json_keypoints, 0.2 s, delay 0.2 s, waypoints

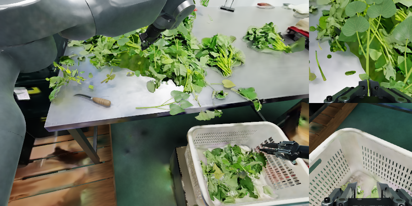R 334 -516 -69, 46 46 -76, 60 -79 -11, 34. L 700 28 186, 46 28 -85, 52 -85 0, 5. Camera 105 41 556, 62 -10 -78, -7 -100 7
{"right": {"points": [279.4, -571.1, 22.5, 317.7, -494.8, -66.1, 350.6, -537.8, -72.2]}, "left": {"points": [645.0, -5.5, 287.6, 706.2, 17.4, 186.2, 693.2, 38.4, 186.1]}}

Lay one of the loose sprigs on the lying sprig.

{"right": {"points": [280.6, -571.9, 22.7, 318.1, -494.3, -65.2, 351.3, -537.6, -72.1]}, "left": {"points": [617.0, -9.4, 328.9, 685.5, 19.8, 234.1, 674.0, 38.6, 234.2]}}
